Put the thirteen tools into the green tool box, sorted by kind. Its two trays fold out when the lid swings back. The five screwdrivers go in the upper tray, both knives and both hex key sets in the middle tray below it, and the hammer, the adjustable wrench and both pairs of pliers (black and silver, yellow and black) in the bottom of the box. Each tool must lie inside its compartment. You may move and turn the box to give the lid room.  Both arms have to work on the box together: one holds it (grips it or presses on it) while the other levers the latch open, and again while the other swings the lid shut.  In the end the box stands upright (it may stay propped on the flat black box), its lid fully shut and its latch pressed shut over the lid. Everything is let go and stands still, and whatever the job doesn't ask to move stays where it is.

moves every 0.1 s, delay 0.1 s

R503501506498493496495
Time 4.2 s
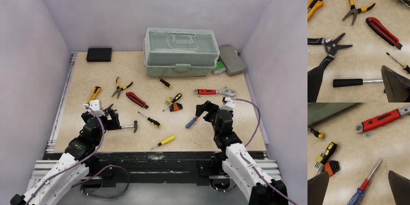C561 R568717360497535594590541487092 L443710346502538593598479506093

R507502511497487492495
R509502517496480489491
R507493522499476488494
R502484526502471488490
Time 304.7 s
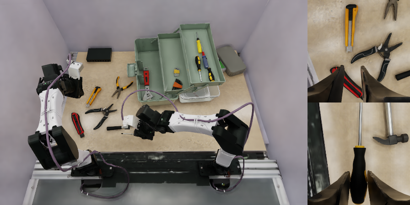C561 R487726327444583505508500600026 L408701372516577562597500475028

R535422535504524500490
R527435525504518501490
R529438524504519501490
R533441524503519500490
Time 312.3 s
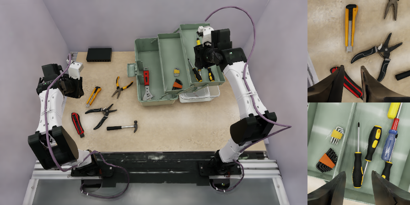C561 R554666396475566570593496536039 L408701372516577562597500475028

R469519472486474494500
R461525472486470494500
R457524472489469495500
R455520473491469496500
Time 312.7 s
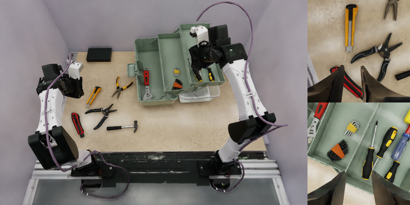C561 R545667389464573558582495557039 L408701372516577562597500475028

R467518479493477498500
R467521480493479498500
R467525480493479498500
R468528481493480498500
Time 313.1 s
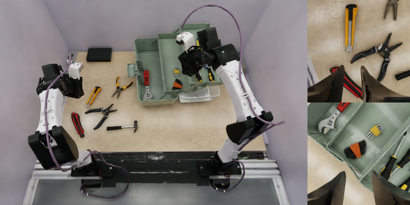C561 R535668383454574549568493573039 L408701372516577562597500475028

R463533478493480498500
R462534478493480499500
R459534478495480500500
R470524484496484501500
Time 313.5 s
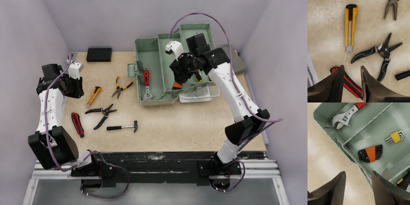C561 R524676376448577537553496585039 L408701372516577562597500475028

R470524485497485501500
R469523485497486501500
R464530482497484501500
R469527483496486501500
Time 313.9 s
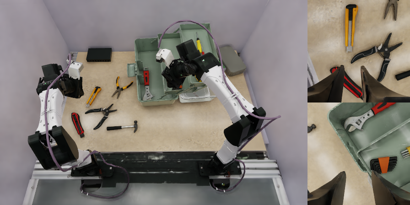C561 R515681372444577530542496591039 L408701372516577562597500475028

R468529483496486501500
R468530484496487501500
R464536483496486501500
R471534485495489500500
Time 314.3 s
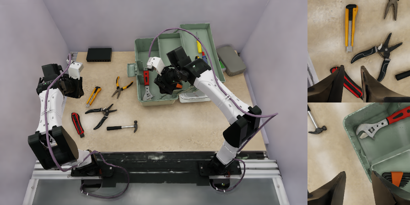C561 R507686367440576523531496595039 L408701372516577562597500475028

R468536484495488500500
R468537485495489500500
R464541483495488500500
R472537486495490500500
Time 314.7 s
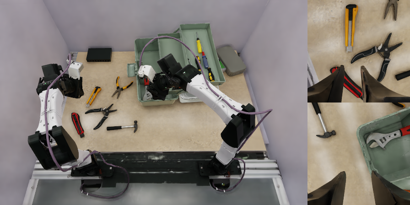C561 R498692363437576517522496598039 L408701372516577562597500475028

R470538483495489500500
R470537483496489501500
R465540481496488501500
R472537485495491500500
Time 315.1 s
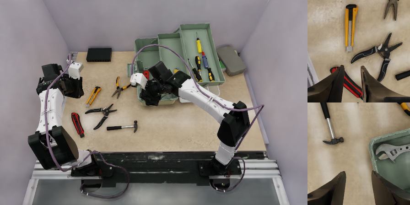C561 R489699358435575511513496599039 L408701372516577562597500475028

R470538482495490500500
R470538482495490500500
R467541479496490500500
R474538483495492500500
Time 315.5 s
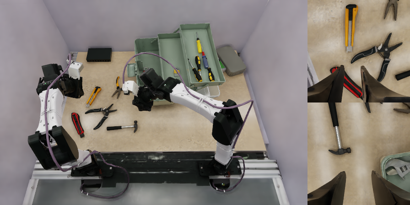C561 R480705354433574506505497600039 L408701372516577562597500475028

R472540480495491500500
R471538481495491500500
R468539480496491501500
R474537483495492500500
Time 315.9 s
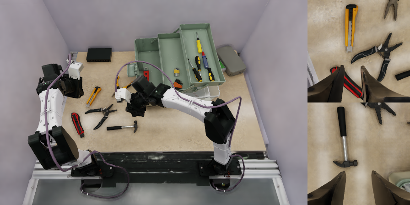C561 R471713350432573501498497600039 L408701372516577562597500475028

R475532483496493500500
R478526485496494501500
R480523487497494501500
R482521489497495501500
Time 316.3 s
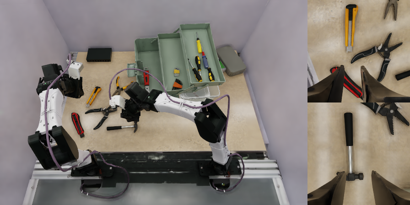C561 R465719346432573497492497600039 L408701372516577562597500475028

R484518489496496501500
R485516490496496501500
R487514492496496501500
R488514492496497500500
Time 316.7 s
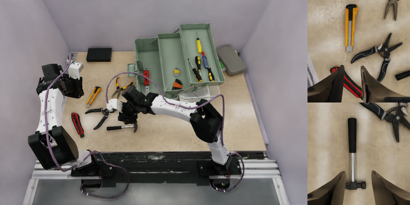C561 R461722344431572495490497599039 L408701372516577562597500475028

R489514492496497500500
R489515491496497500500
R491515491496497499500
R493514493496498499500
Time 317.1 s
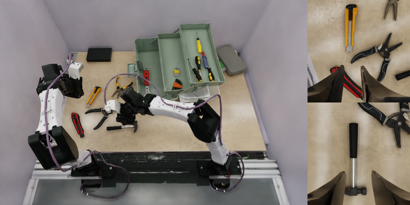C561 R459723343430572495488496599039 L408701372516577562597500475028

R495512494496498499500
R497511495496498499500
R498511495496499499500
R498511495496499499500
R498511495496499499500
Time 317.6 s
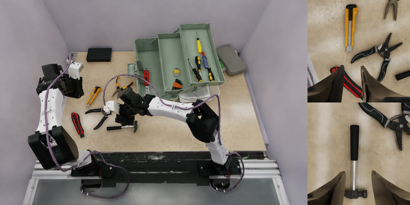C561 R458724343430571494488497599039 L408701372516577562597500475028

R499508496496499499500
R499503497
R499498498
R500497499
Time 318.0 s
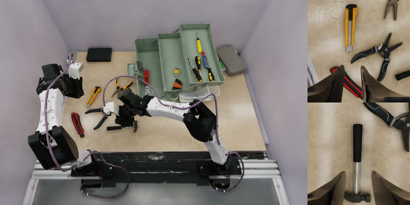C561 R457726342431572491487500599039 L408701372516577562597500475028

R501498499
R502500499
R502500500
R502500500
R502500500
R502500500
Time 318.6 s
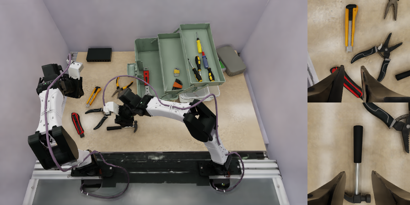C561 R457726341431572490487501599039 L408701372516577562597500475028

hold
hold
hold
hold
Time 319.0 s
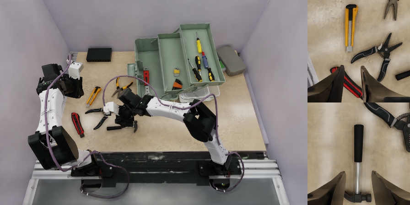C561 R458726341431572490487501599039 L408701372516577562597500475028

R502513500
R503528499
R503537499
R503543499
R499540501
R498537501
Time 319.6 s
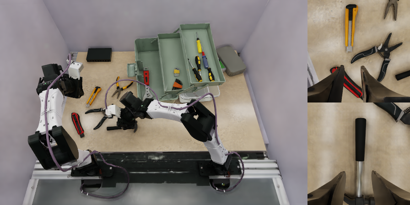C561 R459735341432572490487501599039 L408701372516577562597500475028

R498531501
R499526501
R500519501
R501515500
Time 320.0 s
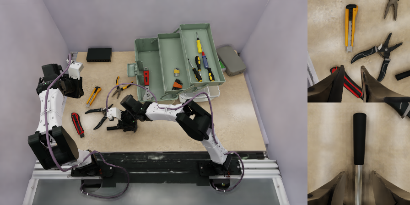C561 R458740341431572491487501599039 L408701372516577562597500475028

R502513499
R503513498
R503514498500500499460
R503513498500500499460
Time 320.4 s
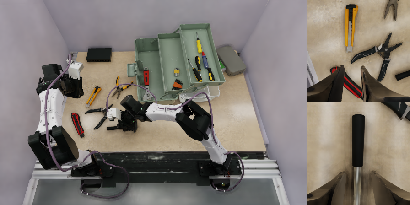C561 R458741341430571491487500599028 L408701372516577562597500475028

R502509499500500499473
R502507500500500499490
R503507500500500498490
R503507499500500498490
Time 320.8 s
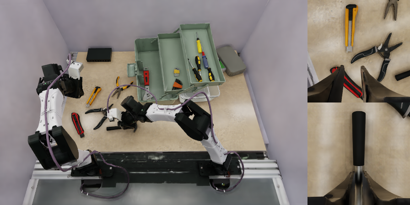C561 R458741341430571491487500599010 L408701372516577562597500475028

R503487499
R504468500500502498490
R506452506500509498490
R508436511500517498490
R508423517502524500490
R503426517503520503490
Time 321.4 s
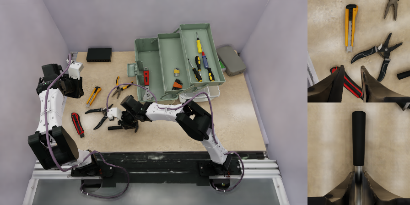C561 R462740342436576495496504600010 L408701372516577562597500475028

R495430515505514507490
R493425517506516509490
R496421521506521508490
R496424519506518509490
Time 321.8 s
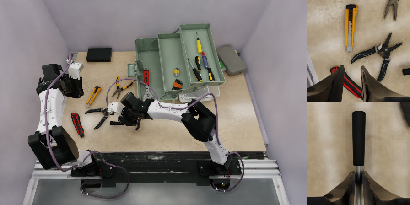C561 R464734344438579504510503599010 L408701372516577562597500475028

R493426517506513511490
R495421518507516511490
R495430515506513510490
R498424521507519509490
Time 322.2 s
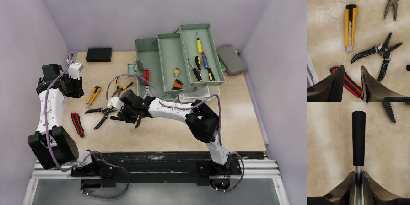C561 R464727347440579512522502597010 L408701372516577562597500475028

R497428518507515510490
R501420523507520510490
R499426518507515511490
R503421523508520511490
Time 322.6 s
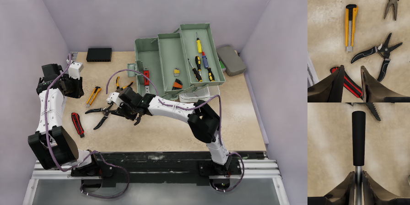C561 R464722351443579521535500594010 L408701372516577562597500475028

R501428518508515511490
R505423523508520510490
R503428519508516511490
R508424526508520511490
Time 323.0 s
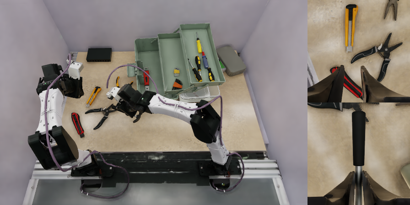C561 R465717354446579529546499589010 L408701372516577562597500475028

R507432522508516510490
R512428528508521510490
R510433525508517510490
R515432531509522510490
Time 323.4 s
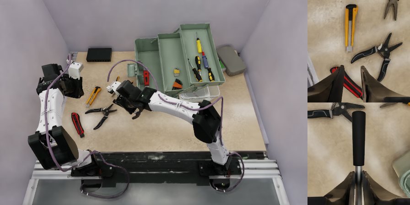C561 R466711358449578537556498583010 L408701372516577562597500475028

R519434536509525509490
R524434543509530509490
R520439537509525509490
R523447539508526507490
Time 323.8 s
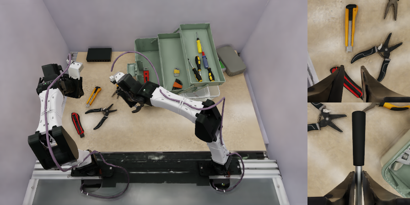C561 R470701366454574549571497571010 L408701372516577562597500475028

R527459540507527505490
R530462545507530505490
R526465539507525505490
R530466541507525505490
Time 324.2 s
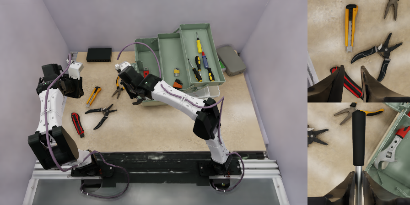C561 R475699375465573558584496555010 L408701372516577562597500475028

R531467542508525505490
R527466538508522506490
R531468542509523506490
R533470544509523506490
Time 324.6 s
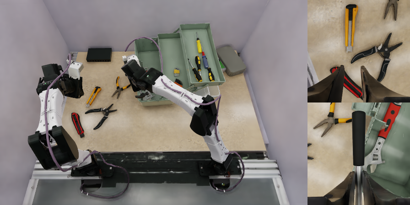C561 R481699385476573564591495540010 L408701372516577562597500475028

R532470545509522506490
R526469537509518506490
R524469532509516506490
R522468526509513506490
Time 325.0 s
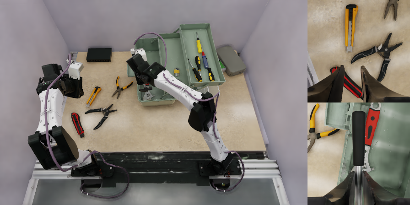C561 R487701395484572568596496527010 L408701372516577562597500475028

R519466525509512506490
R518466526509511506490
R517465526510511506490
R516466522509510506490
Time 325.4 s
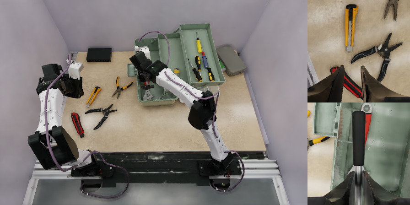C561 R490702399487572568598497521010 L408701372516577562597500475028

R514465520510509506490
R513464520510509506490
R512464520510509506490
R512464521510509506490
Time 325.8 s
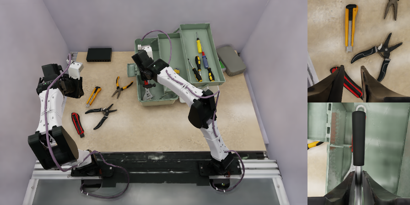C561 R492703401489572569598497519010 L408701372516577562597500475028

R511463519510508506490
R510462516510507505490
R509461514510507505490
R507461513510506505490
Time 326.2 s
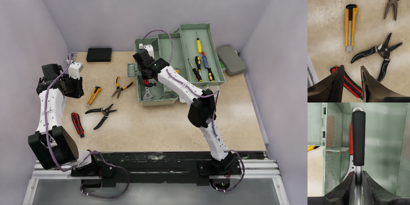C561 R493703403490572569599498517010 L408701372516577562597500475028

R507462513510506505490
R508463512510506505490
R508466511509506505490
R507472508507505504490
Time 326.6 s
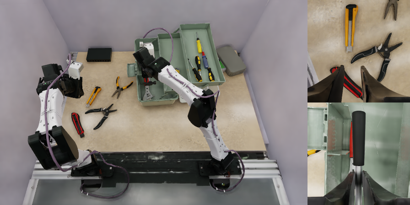C561 R494700405491569572599499514010 L408701372516577562597500475028

R504475504506503504490
R501478501505501503490
R499483498503499502490
R499488497
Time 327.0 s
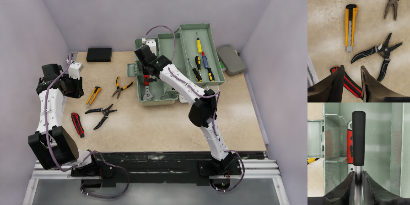C561 R495696407492566575599500511010 L408701372516577562597500475028

R498493497
R498499498
R498503498
R498505498
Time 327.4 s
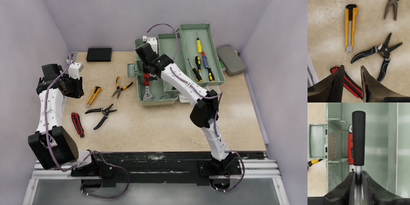C561 R495693407491564576599501511010 L408701372516577562597500475028

R498505498
R498505498
R498505498
R498505498
R498505498
R499505499
R499505499
R500518501
R499532503
R499542504
R497541507
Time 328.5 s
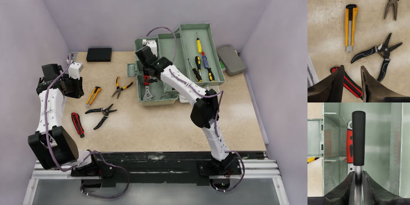C561 R496703406493567574599498512010 L408701372516577562597500475028

R496534511503501503490
R495530513505501505490
R496531515505501505490
R498537514504501504490
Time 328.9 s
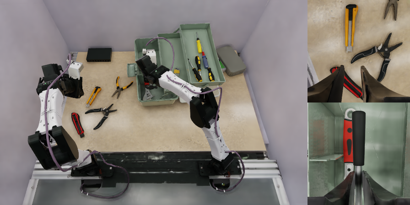C561 R495716406492567574599499512010 L408701372516577562597500475028

R499539515503501503490
R499542516503502502490
R500541515
R502544513
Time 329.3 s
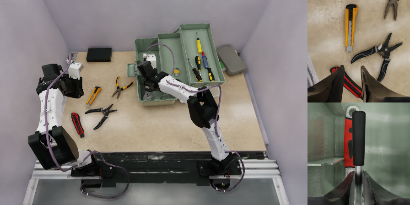C561 R494722408489564576599502512010 L408701372516577562597500475028

R505538509498502498515
R506529508498502498515
R506521507498502498514
R507521505497502498500
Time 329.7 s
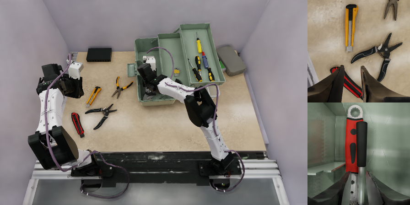C561 R493725410488562578599504512024 L408701372516577562597500475028

R509508501496501497500
R510494499496501496500
R510487498496501496500
R510472497496502497500
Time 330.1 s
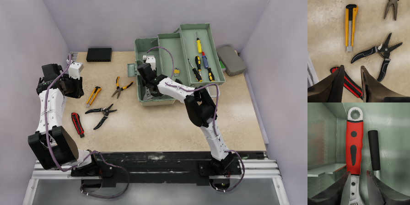C561 R493725410488562577599503512024 L408701372516577562597500475028

R510461496496502497500
R511459495497502497500
R511458493496502497500
R513461490495502496500
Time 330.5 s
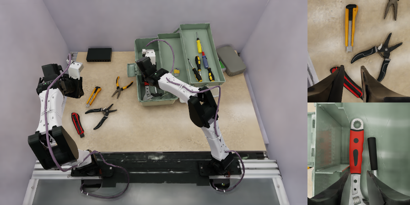C561 R492711410487561578599504513024 L408701372516577562597500475028

R513470490494502496500
R513470488494502495500
R513469486494502495500
R512471487494502495500
